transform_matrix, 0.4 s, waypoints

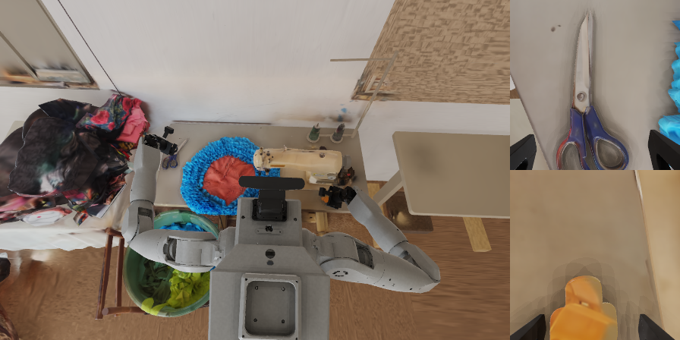R 414 -360 20, 26 30 -92, 95 -22 20, 63. L 659 516 118, 43 -20 -88, -44 -90 -1, 76. Camera -185 41 1474, 47 0 -88, 2 -100 1
right matrix: 0.146 0.955 0.260 0.414 0.928 -0.223 0.297 -0.360 0.342 0.197 -0.919 0.020; gripper: 0.063
left matrix: 0.786 -0.440 0.433 0.659 -0.393 -0.898 -0.199 0.516 0.477 -0.014 -0.879 0.118; gripper: 0.076

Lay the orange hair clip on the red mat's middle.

right matrix: 0.146 0.955 0.259 0.413 0.928 -0.223 0.298 -0.360 0.342 0.197 -0.919 0.018; gripper: 0.023
left matrix: 0.786 -0.441 0.435 0.658 -0.393 -0.898 -0.199 0.517 0.478 -0.015 -0.878 0.118; gripper: 0.077
